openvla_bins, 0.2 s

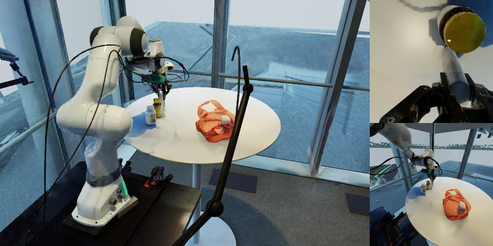R -133 -150 1721, 7 80 60, -93 -16 32, 28. Camera 782, -1 -88 -48

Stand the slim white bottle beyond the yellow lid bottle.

128 128 128 128 128 128 2
